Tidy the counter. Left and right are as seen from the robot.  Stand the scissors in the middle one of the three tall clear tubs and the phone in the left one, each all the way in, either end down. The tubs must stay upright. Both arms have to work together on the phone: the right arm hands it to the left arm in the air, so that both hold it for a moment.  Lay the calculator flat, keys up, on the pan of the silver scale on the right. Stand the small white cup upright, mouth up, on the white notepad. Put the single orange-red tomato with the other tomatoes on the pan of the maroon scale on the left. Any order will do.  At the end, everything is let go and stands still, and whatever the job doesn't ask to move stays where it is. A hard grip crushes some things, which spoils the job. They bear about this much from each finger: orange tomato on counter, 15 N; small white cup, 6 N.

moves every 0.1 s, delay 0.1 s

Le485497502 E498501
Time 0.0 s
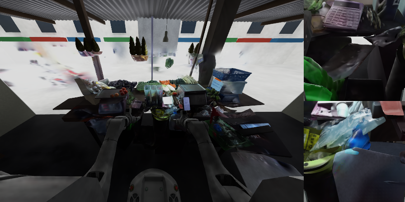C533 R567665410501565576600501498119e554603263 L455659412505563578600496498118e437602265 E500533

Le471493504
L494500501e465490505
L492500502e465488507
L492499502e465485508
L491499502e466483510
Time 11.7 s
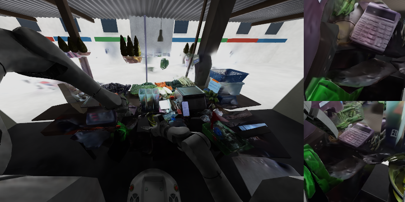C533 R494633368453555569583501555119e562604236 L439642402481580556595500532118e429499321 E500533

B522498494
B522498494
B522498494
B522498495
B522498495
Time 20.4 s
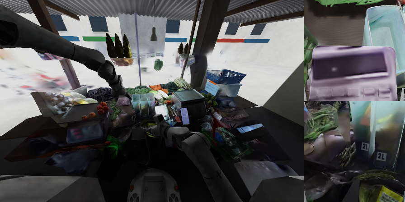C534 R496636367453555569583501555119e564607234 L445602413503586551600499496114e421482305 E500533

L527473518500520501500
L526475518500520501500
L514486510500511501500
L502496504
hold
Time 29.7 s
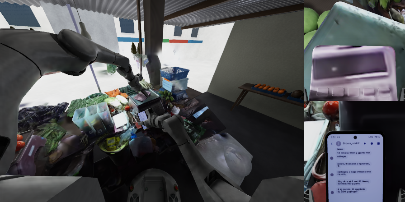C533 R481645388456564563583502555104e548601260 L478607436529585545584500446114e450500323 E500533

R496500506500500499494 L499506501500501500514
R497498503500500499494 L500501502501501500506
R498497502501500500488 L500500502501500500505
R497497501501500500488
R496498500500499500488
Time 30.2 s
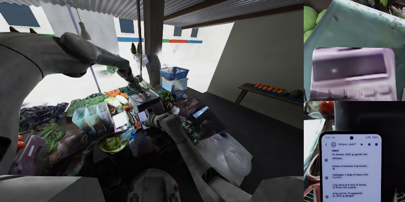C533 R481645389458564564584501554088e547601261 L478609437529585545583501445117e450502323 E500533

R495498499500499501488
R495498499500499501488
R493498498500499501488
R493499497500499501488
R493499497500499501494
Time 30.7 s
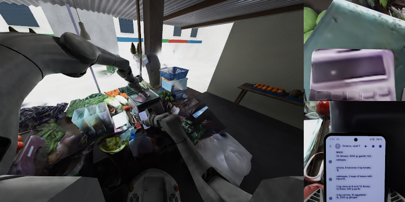C533 R481645390459564564584500554078e547601262 L478609437529585545584501445117e449500323 E500533

R493498497500498501494
R497483492500498501494 L499478493500502501494
R500468486500498501504 L497457486501504502494
R502470491502498501500 L496462486502505503494
R501479497503497502500 L496480489502506504500
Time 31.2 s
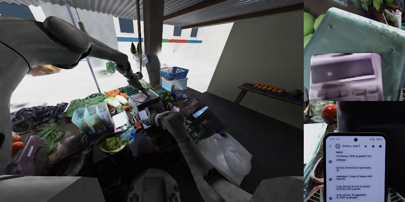C533 R483634383456564563582501557078e551599259 L479596429529585544582502442112e448490316 E500533

R501483498504497501500 L498490491502507504500
R503483499504497501500 L500491490502508504500
R502485499503497501500 L500491490502507503500
R503482501506494502500 L501487484503511505500
R504476504510492503500 L501483478504516508500
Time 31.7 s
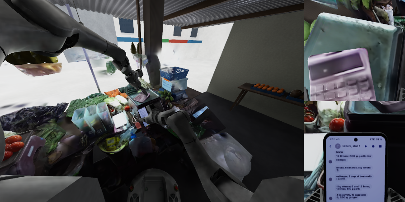C533 R482629385450558564578499562078e555602261 L478594426529585543571510431111e442483315 E500533

R507476505511492503500e528503494 L504479476504518508500
R505478504510491502500 L504478476504518507500
R507479505510492502500 L504478476505518507500
R507477506510492502500 L504478475505518508500e497475479
R505478503510491503500 L504479475504518508500e499476479
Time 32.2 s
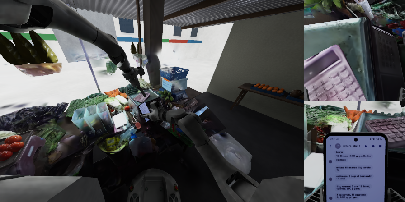C533 R485614384437544564568490573078e571601257 L481583410530587540545524414111e440469302 E500533

R505479504510491503500 L505478476505518508500
R505480504510491502500 L504479475505518508500
R505479504510491502500 L503479475504518508500
R506478505511492502500 L503479475504518508500
R506476506511492503500 L503480475505518508500
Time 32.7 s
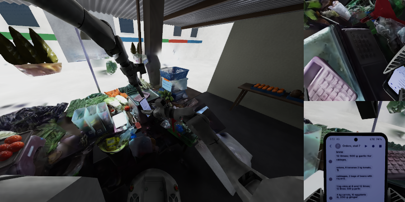C533 R487604386425529560556479580078e581599258 L483573397530588536511534407111e439459292 E500533

R505476505510491503500 L503480475505518508500
R505474506511491503500 L503480475504518508500
R505473507511492503500 L503480475504517508500
R506473507511492503500 L502480475504517508500e489489478
R506472507511491502500 L502480475505518508500e488490478
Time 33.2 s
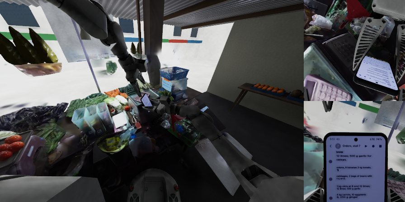C533 R488594387415515551544467584078e585597263 L485564384528590533477540411111e437452282 E500533

R506472507511491502500 L502480475505518507500
R505480507507496502500 L501488485503510505500
R503488505503499501500 L499495496501503502500
R501493502 L498500500
R501493502 L498500501
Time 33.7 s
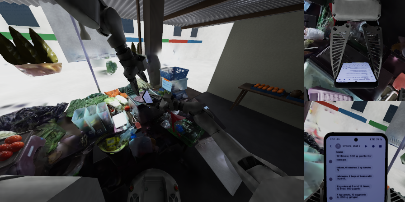C533 R489588389411510545538460584078e586595268 L486559377528590532461541418111e435449276 E500533

R501495502 L498500501
R501495501 L498500501
R501496501
R501497501
R500497500
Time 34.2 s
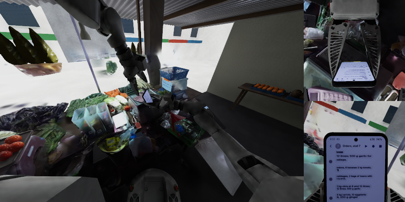C533 R490587389411509545538460583078e586595268 L485559378528590532461541418111e435449276 E500533

hold
hold
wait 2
L501505502
L503511504499500499500
L505513505
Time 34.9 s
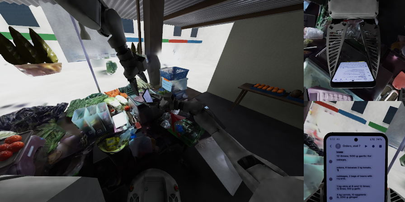C533 R490586389411509545538460583078e586595268 L486561378528591532461541418111e435450277 E500533

L506514505
L505513504500500499500
L504513504e496507510
L504513505499499499500e496508511
L502515505
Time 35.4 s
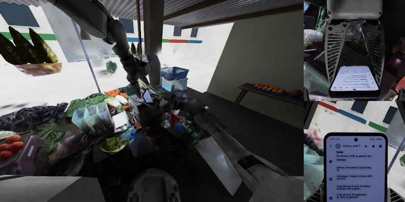C533 R490586389411509545538460583078e586595268 L489567380529590531461541418111e435453282 E500533

L502515506499499498500
L503513505
L502508502500500499494
L502502500500500500494
L501500500500500500488
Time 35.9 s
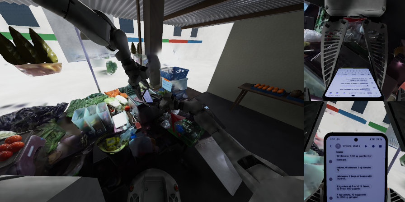C533 R490586389411509545538460583078e586595268 L489572382530590531462541417105e435455286 E500533

L501500500500500500488
L500500500500499500488
L500500499500499500488
L500500499500500499488
L501500500500500499488
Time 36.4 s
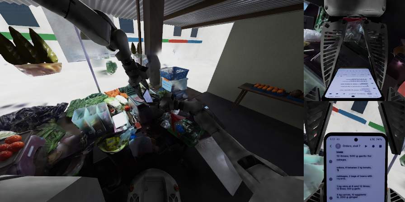C533 R490586389411509545538460583078e586595268 L490572382530590531462541417079e435455286 E500533

L500500500500500500488
L500500500500500500488
L500500500500500500494
L500500500500500500494
L500500500500500500494
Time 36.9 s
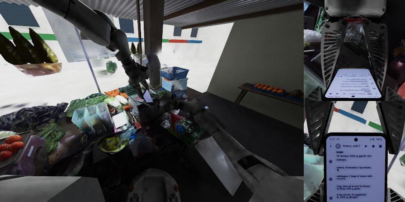C533 R490586389411509545538460583078e586595268 L490572382530590531462541417077e435455286 E500533

L500500500500500500504
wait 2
R500500500500500500527
R500500500500500500527
R500500500500500500516
hold
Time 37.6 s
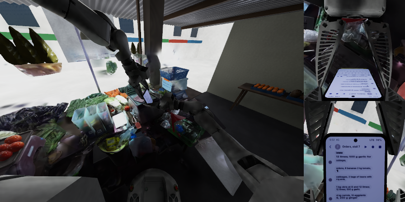C533 R490586389411509545538460583103e586595268 L490572382530590531462541417077e435455286 E500533

hold
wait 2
L496496500
L492492500
L490490500
L490490501
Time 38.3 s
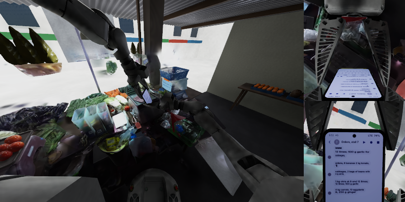C533 R490586389411509545538460583104e586595268 L487570382530590530463541417077e434455285 E500533

L491491501
L492491501
L494493501
L494494501
L494495501e490502497
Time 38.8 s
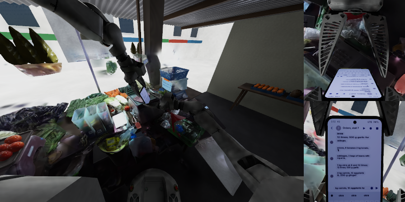C533 R490586389411509545538460583104e586595268 L484567382530590530463541417077e431454283 E500533

L494494501e489502498
L494496501
L494496501
L494495501
L494495502
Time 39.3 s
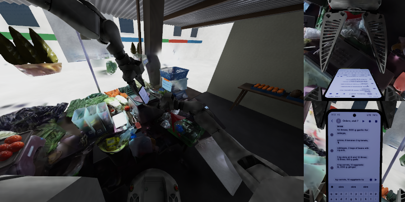C533 R490586389411509545538460583104e586595268 L482565382531590530463541417077e429455282 E500533

L495496501
L495496501
L495496500
L495496501
L495496501
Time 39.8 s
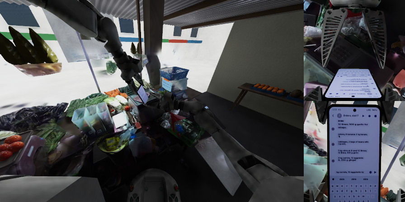C533 R490586389411509545538460583104e586595268 L480564382531590530463541417077e427455281 E500533

L495496501e492502498
L495496500e491503498
L496498500
L497499500
hold
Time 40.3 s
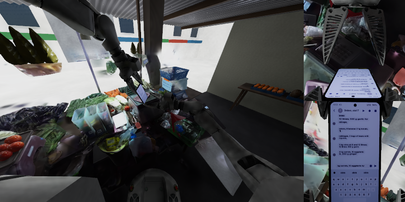C533 R490586389411509545538460583104e586595268 L479562382531590530463541417077e425455281 E500533

hold
hold
hold
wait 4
L483499508500496501500e496502500
L437496528500484503500e487507501
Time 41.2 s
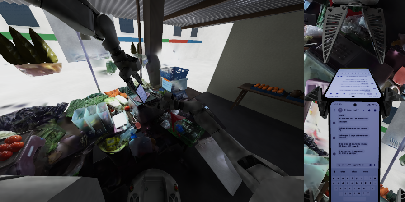C533 R490586389411509545538460583104e586595268 L476562383529590531463541416077e423457280 E500533

L376495544499469505500e475515502
L326499537496456505500e466522502
L386502517497470502500e477516501
L379509494495467500500e476518499
L338518467490455499500e469525498
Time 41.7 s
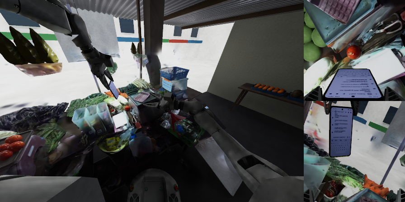C533 R490586389411509545538460583104e586595268 L414562394504594535511534407077e412464280 E500533

L384514473493467499500e478519499
L410518461494471497500e481518497
L407522445492468497500e480520496
L424520451493473498500e483517497
L472509479497488498500e493508499
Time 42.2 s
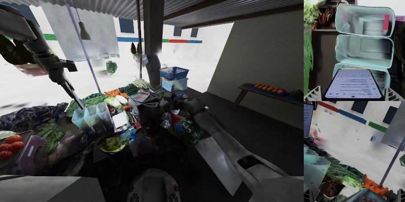C533 R490586389411509545538460583104e586595269 L360571371490598519563521425077e403472279 E500533

L493503495499497499500
hold
hold
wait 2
L499506501
L499512502500501500500
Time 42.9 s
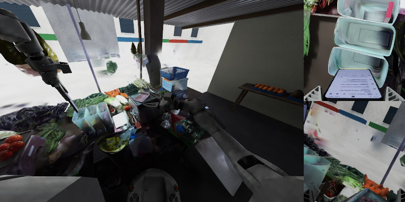C533 R488589393412509546539460583104e583597271 L357575375491598518564520426077e399477284 E500533

L499515502499502500500
L500516502
L499516502499502500500
L500516502
L500511501e495509502
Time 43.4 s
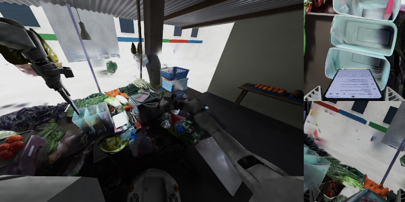C533 R488589393412509546539460583104e583597271 L356582376491598516562519424077e398480286 E500533

L501511501499501499500e495510503
L499516499
L498518499498501499500
L498516501
L499516501499502499500
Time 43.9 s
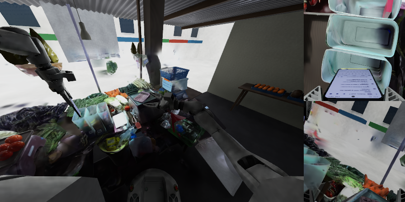C533 R488589393412509546539460583104e583597271 L355588377492599515561517422077e397484289 E500533

L501516502
L502512502
L502512501499501499500
L501514502
L501516502499501499500
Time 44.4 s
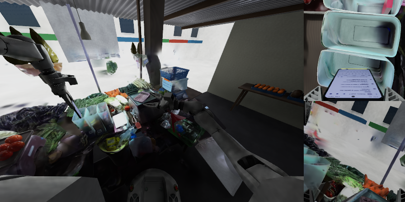C533 R488589393412509546539460583104e583597271 L355594377493599514559515421077e397487292 E500533

L501516502499502499500
L501516502
L501516502
L502511502
L502511502499501499500
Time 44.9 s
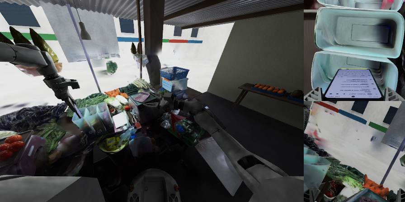C533 R488589393412509546539460583104e583597271 L354601378493599513558514420077e398491295 E500533

L502513502
L501516501
L501516502500501499500
L501516502
L502510501
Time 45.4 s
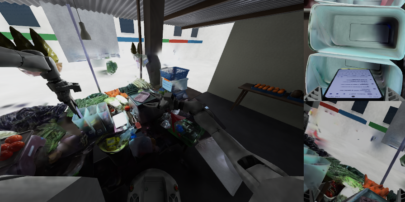C533 R488589393412509546539460583104e583597271 L354608378494599512556513418077e398495298 E500533

L502510501499501500500
L502513503
L502516502
L501516501
L502516502500500499500
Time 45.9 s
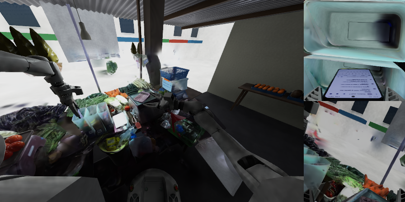C533 R488589393412509546539460583104e583597271 L354614379494599511556512418077e399499301 E500533

L502516502
L501516501500501499500
L501516501
L501516502e507512511
L502516502499500499500e509512512
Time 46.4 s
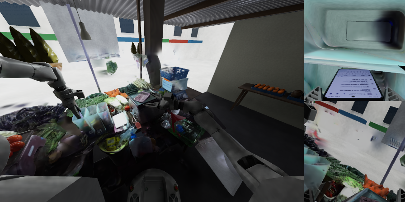C533 R488589393412509546539460583104e583597271 L353622379495599510555511418077e400504304 E500533

L502513504
L501517500
L500517500
L501516502500501499500
L501515501
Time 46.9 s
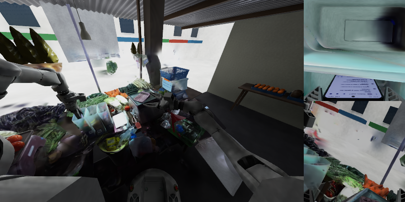C533 R488589393412509546539460583104e583597271 L353629380495599510554511417077e403509308 E500533

L502511500
L503509501
L502510503
L502511502
L502510501
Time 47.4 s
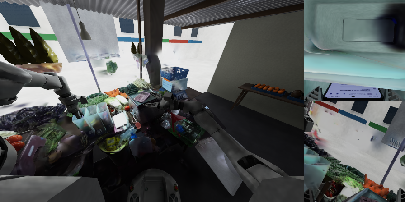C533 R488589393412509546539460583104e583597271 L353634380495599509554510417077e404514310 E500533

L502508502
L502508502e507511506
L502508501e507511506
L502504505
L502504504
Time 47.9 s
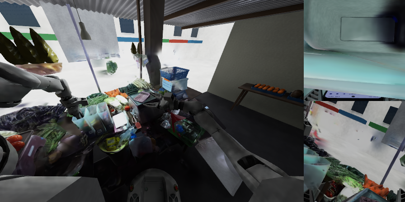C533 R488589393412509546539460583104e583597271 L353638380495599509554510417077e406518312 E500533

L502506502
L502504503
L502504502
L502505501
L503505502
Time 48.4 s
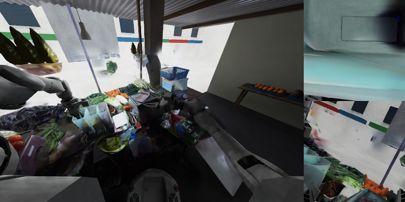C533 R488589393412509546539460583104e583597271 L353640380495599509554510417077e407521313 E500533

L502505502
L503506501
L503506501
L503505502
L502505502
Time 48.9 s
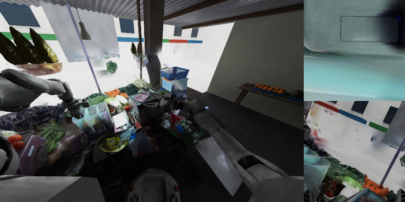C533 R488589393412509546539460583104e583597271 L353643380495599509554510417077e408524313 E500533

L502504501e503509502
L502502501500500499514
L502499503500501500512
L503500502500500500509e498500499
L503501500
